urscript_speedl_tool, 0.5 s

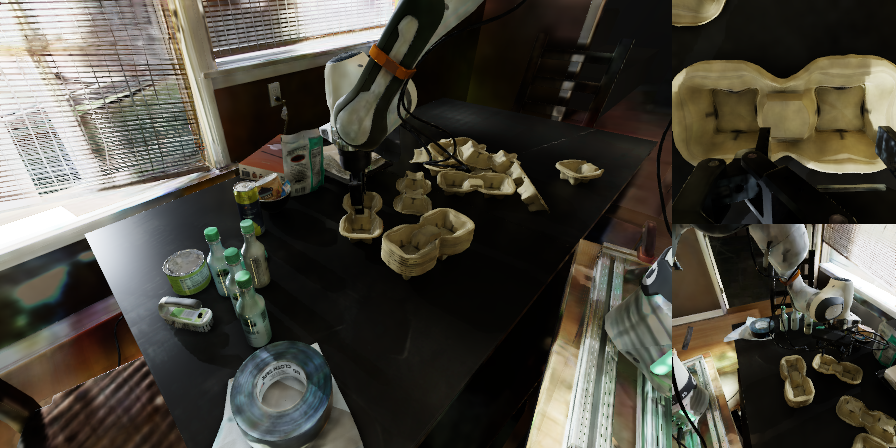R 47 449 712, 11 99 8, -12 9 -99, 78. Camera 540, -2 58 81, 100 4 0

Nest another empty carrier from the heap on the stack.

speedl(in_tool([0.005, -0.039, 0.101, -0.10, -0.08, -0.02]), a=5)
rq_move(32)
